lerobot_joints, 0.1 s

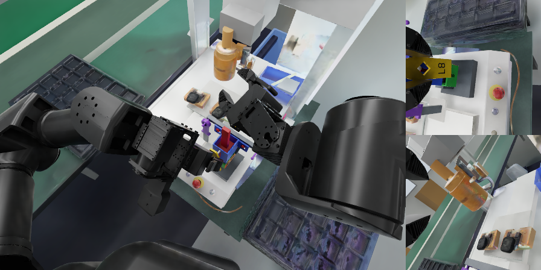R joints 54 -138 -80 -129 76 -43 42, 479 6 332, 79 43 -44, -61 49 -62, 46. L joints 112 138 122 -131 -24 -30 -89, 341 18 195, 34 -33 -88, 36 91 -21, 33. Camera 160 -9 711, 42 12 -90, 26 -96 0
{"right_j1.pos": 54.4, "right_j2.pos": -138.2, "right_j3.pos": -80.5, "right_j4.pos": -129.2, "right_j5.pos": 75.8, "right_j6.pos": -42.7, "right_j7.pos": 41.9, "right_grip.pos": 49, "left_j1.pos": 111.6, "left_j2.pos": 137.7, "left_j3.pos": 121.5, "left_j4.pos": -131.4, "left_j5.pos": -24.0, "left_j6.pos": -30.3, "left_j7.pos": -89.0, "left_grip.pos": 35}

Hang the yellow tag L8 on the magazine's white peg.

{"right_j1.pos": 54.4, "right_j2.pos": -138.2, "right_j3.pos": -80.5, "right_j4.pos": -129.2, "right_j5.pos": 75.8, "right_j6.pos": -42.7, "right_j7.pos": 41.9, "right_grip.pos": 51, "left_j1.pos": 111.2, "left_j2.pos": 138.3, "left_j3.pos": 121.3, "left_j4.pos": -130.2, "left_j5.pos": -24.0, "left_j6.pos": -30.8, "left_j7.pos": -88.9, "left_grip.pos": 24}
